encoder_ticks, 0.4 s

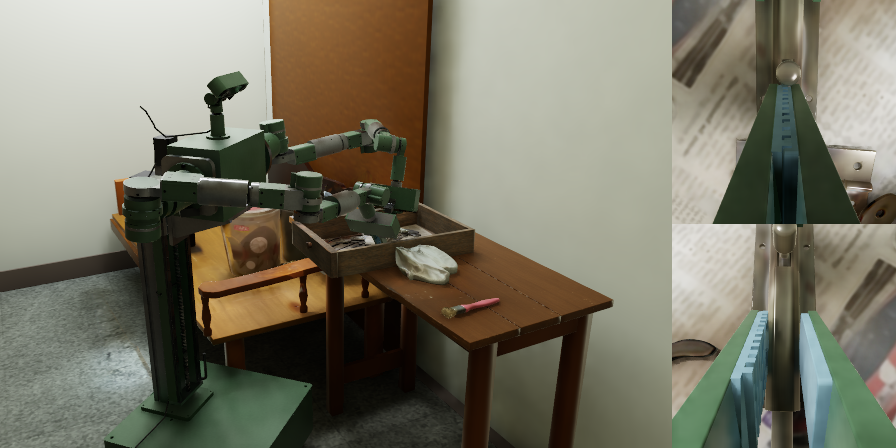R joints -5 112 -5 -57 91 46 -6, 410 273 27, 7 62 -78, 99 -12 0, 14. L joints -8 37 5 -114 -105 77 38, 419 340 41, -4 -27 -96, -99 11 1, 0. Camera 944 -1614 804, -32 88 -34, 94 34 0
1986,3322,1986,1399,3083,2574,1985,14,1957,2463,2101,756,853,2925,2476,0

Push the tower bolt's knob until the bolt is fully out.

1988,3326,1986,1406,3088,2587,1980,0,1957,2469,2100,753,855,2922,2473,0
